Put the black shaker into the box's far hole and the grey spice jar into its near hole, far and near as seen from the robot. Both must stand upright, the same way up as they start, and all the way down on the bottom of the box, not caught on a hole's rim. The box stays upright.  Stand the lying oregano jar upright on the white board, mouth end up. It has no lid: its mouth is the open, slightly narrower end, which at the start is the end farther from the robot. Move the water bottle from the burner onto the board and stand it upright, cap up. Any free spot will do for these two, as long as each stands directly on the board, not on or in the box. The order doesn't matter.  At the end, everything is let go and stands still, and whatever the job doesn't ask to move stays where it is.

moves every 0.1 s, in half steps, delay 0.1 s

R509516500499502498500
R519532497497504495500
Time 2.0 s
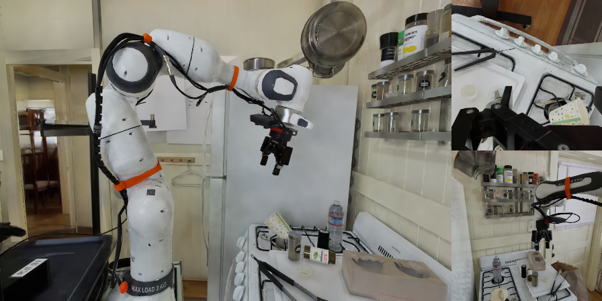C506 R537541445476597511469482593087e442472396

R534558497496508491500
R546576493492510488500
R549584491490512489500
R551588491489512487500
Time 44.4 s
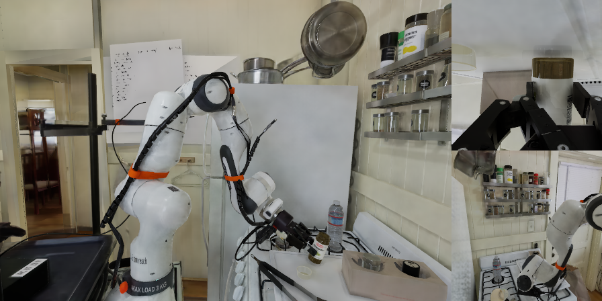C506 R584607437572549451556501583045e479481425

R497514504
R498514505
R500514504
R500514504
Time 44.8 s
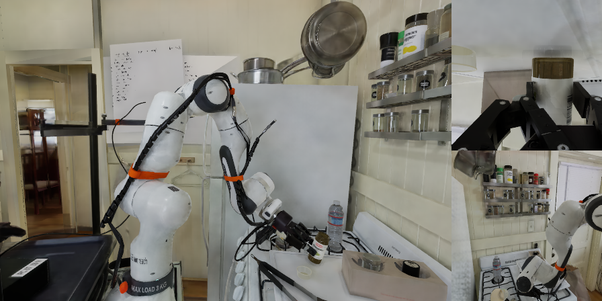C506 R583607438572547450557500582045e479481426

R501514502
R501514502
R501514502
R501514502
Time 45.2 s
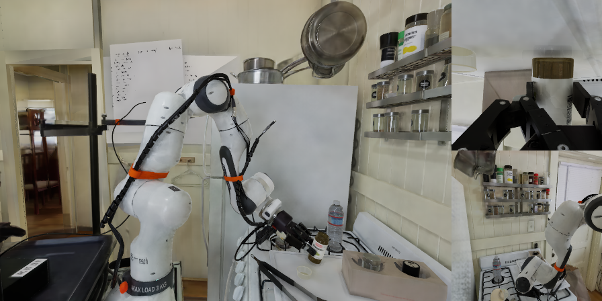C506 R583607438572547449558500582045e479481427

R501514502
R499496503
R496476502
R475474503494502492490
R453474503487502482490
R454474502487502482490
R449482500486502480490
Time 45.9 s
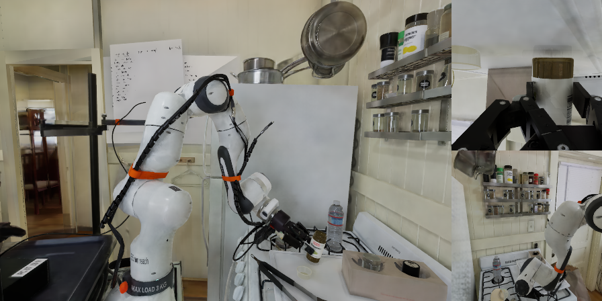C506 R580606438573543447559500581045e478481428

R454484498486504480490
R461484493486504480490
R471484494488504484490
R478490495489502487490
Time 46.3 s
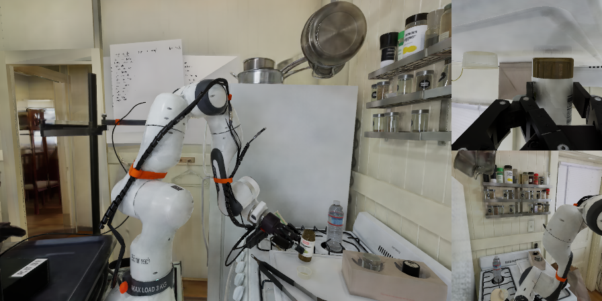C506 R573606439575533443560500580045e476483432

R485492496493502490490
R488496495494502492490
R491496495496502491490
R495496498496502493490
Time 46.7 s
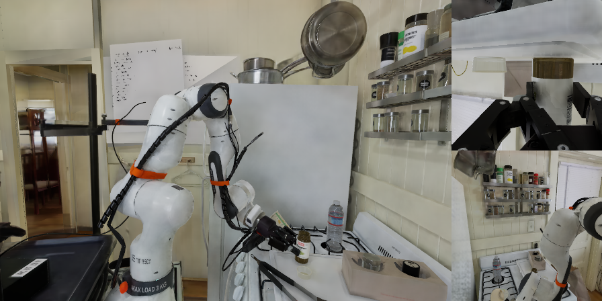C506 R570607438576528441561501579045e476485436

R497500499
hold
R500502500
hold
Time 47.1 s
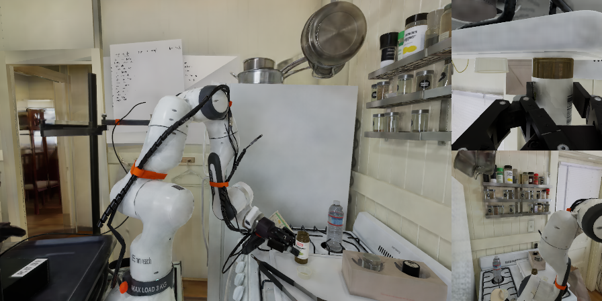C506 R570608438576525440561500579045e477486438

hold
hold
hold
R500502500500500500514
R500502500500500500513
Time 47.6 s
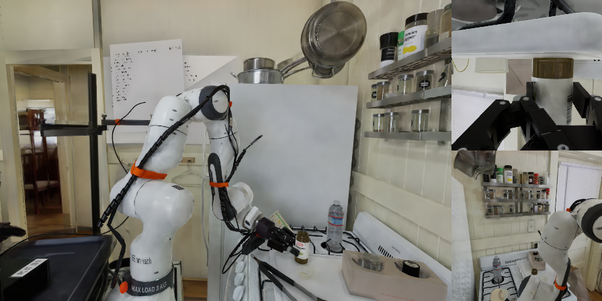C506 R570608438576525440562500579045e477486438

R500502500501500502513
R502500499500500500507
R504496498
R504494498
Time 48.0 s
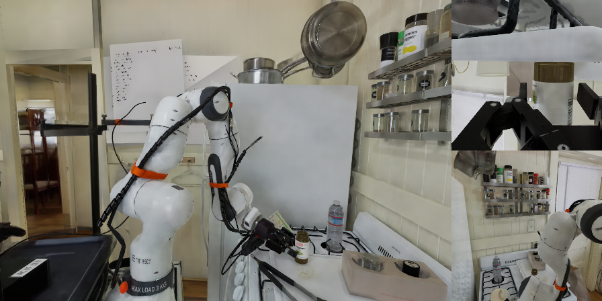C506 R570609438576525440562500579057e477486438

R502494499
R503494501
R501494502
R500494500
R500496500
R490478507501498502530
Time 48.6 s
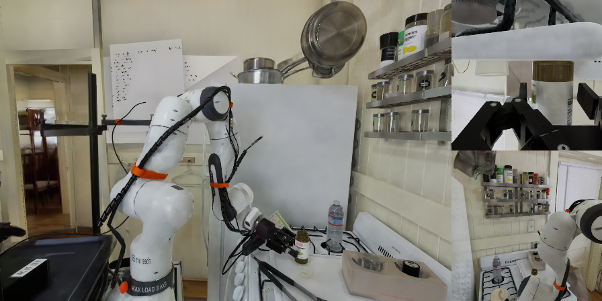C506 R570608438576525440562500578057e477486438

R478460515502498504530
R467424532504498509527
R455396544507496514517
R479382562510488524509
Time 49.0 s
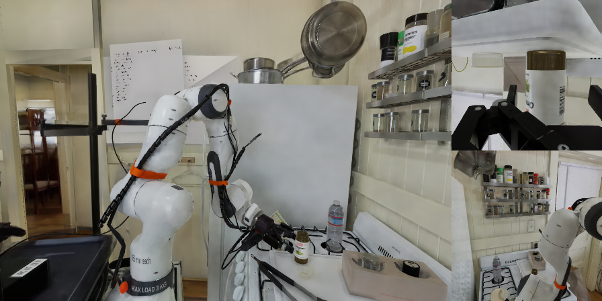C506 R569604442576527441561499579082e475484435

R504378572511482532500
R533392577515476539500
R556406582518472545500
R566428575516474541500
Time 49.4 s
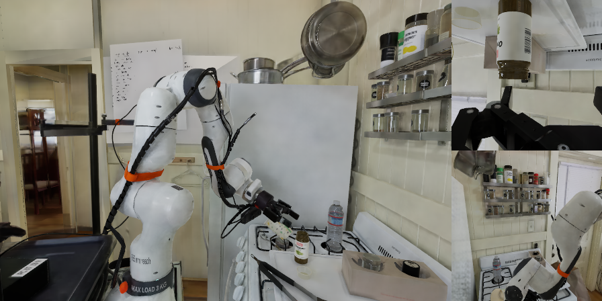C506 R571587454576540449555503584087e468476421

R569446569514476538500
R566460566510476533500
R544482550508482525500
R548488552507482523500
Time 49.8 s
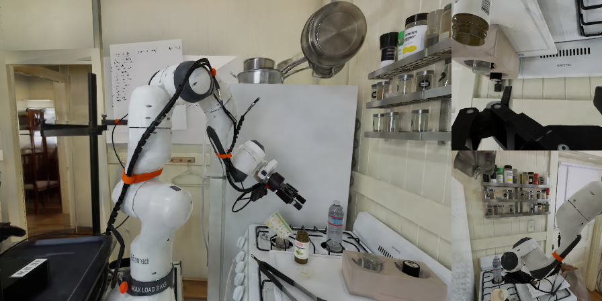C506 R581576463573555460544505589087e466474414

R554492556508482525500
R569490564509480527500
R560494551506484522500
R568498553506482522500
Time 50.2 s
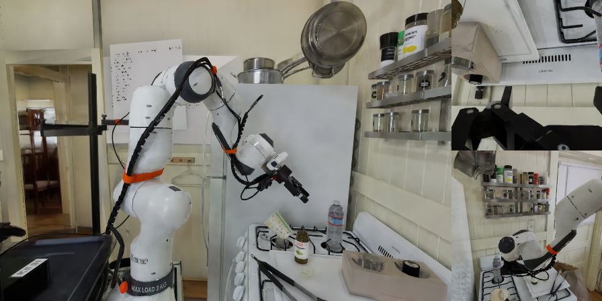C506 R587572470569565468537506593087e468475415

R571502559507480523500
R582502567508478525500
R568502553505484520500
R574502555506484517500
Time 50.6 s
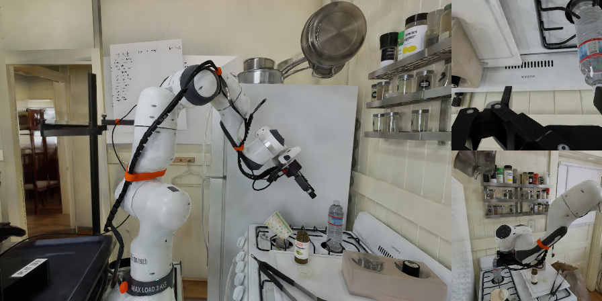C506 R595570476563574476529506596087e472476418

R576504561507482519500
R585500570509478522500
R572502556506482517500
R572508556506482517500
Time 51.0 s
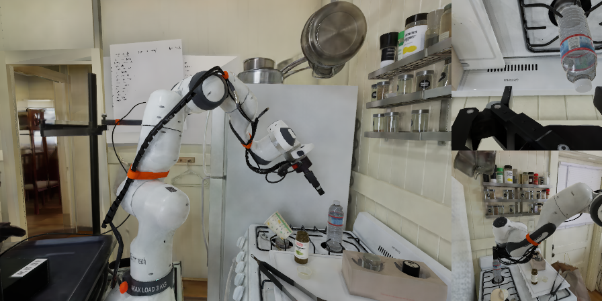C506 R604568482557581483522505597087e478480423

R567514554506482517500
R564516553506482517500
R560514546505484515500
R551514540504488513500
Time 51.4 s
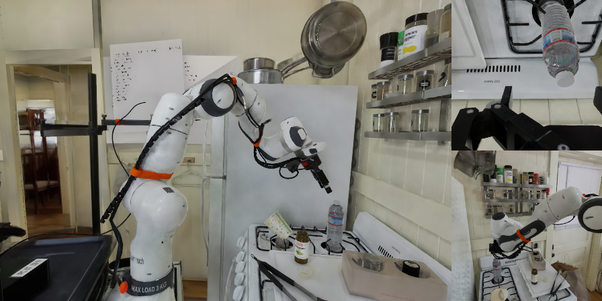C506 R612568488551586491514502599087e485484426

R540518532502490513500
R530522525501492511500
R524524522501492511500
R520524519500492509500
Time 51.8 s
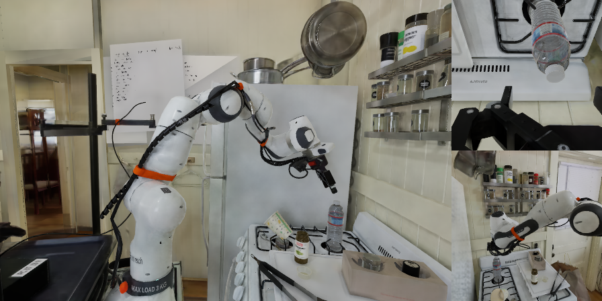C506 R618569491547588495509500600087e490487428

R520524517500492509500
R519524515500494509500
R514522515500494509500
R511518513499496507500
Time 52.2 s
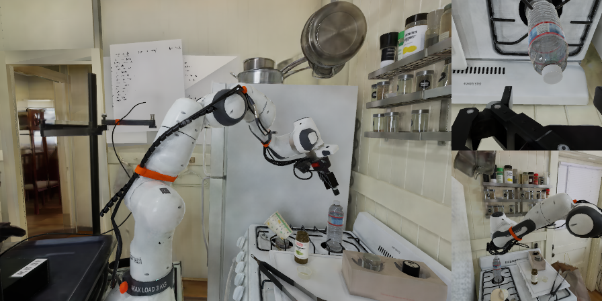C506 R620571492545590497507500600087e493490429

R506514513500496504500
R503512512
R501510511
R501510511
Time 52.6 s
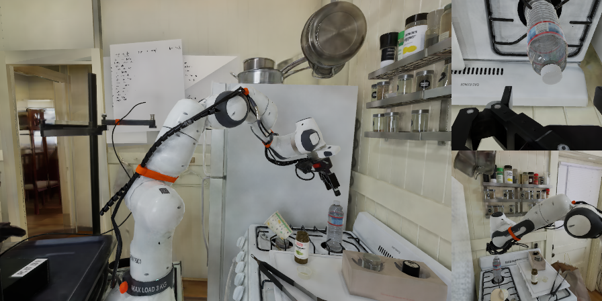C506 R621572492544590498506500600087e494491430

R502510508
R502506504
R501504502
hold
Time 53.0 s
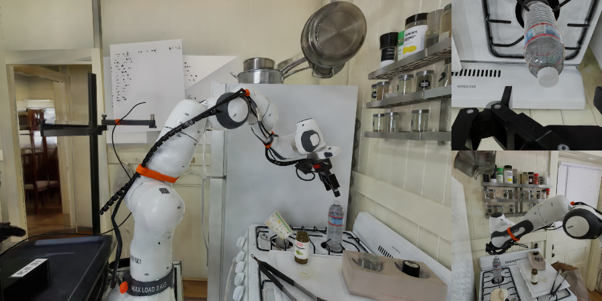C506 R621573493543590498505500600087e495491430

hold
hold
hold
R504514500500500500495
R512530501498500501495
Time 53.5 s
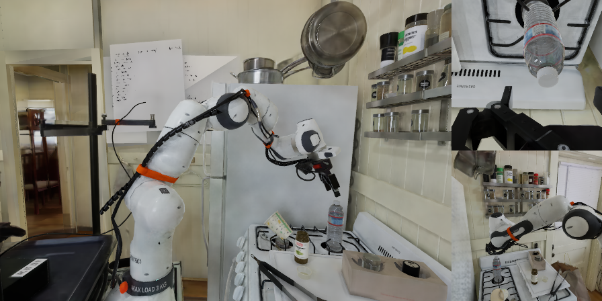C506 R621573494542591498505500600087e496492431

R518546500500500500489
R527554500500500500494
R530550501502500499489
R531540505503500496495
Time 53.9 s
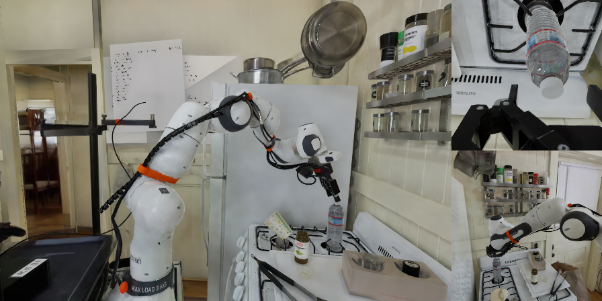C506 R622579493540591496505501600075e497494432

R526524507
R518510509504498494500
R513500509504498494460
R511496508505498496460
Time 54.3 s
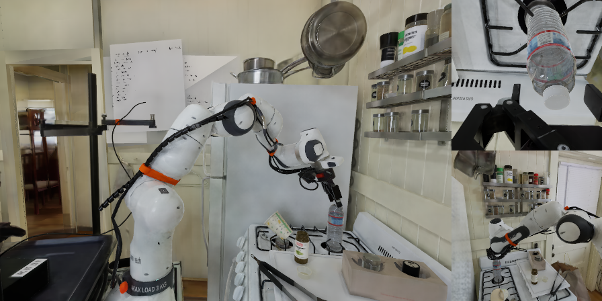C506 R624584493540592496506502600069e500497433

R510496506503498496460
R510498506503498496460
R509500505503500496460
R506502504501500497461
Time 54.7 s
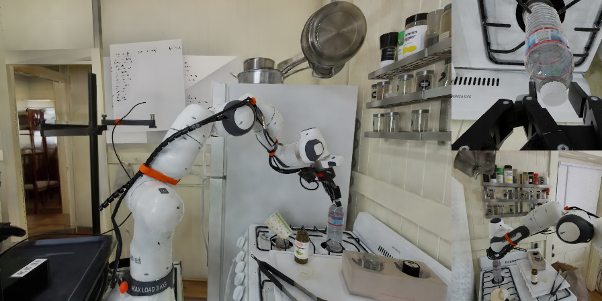C506 R625583493541591497505501600035e500497433

R503502501501500497470
R502504499499500498472
R502504499500500500472
R502504499500500500472
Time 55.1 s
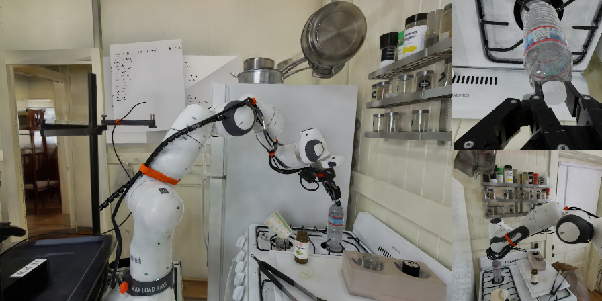C506 R626583494542591498505500600028e500497433

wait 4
R499480498
R499456498
R500416491
R500374482
R500376453
R495392427
R490420402
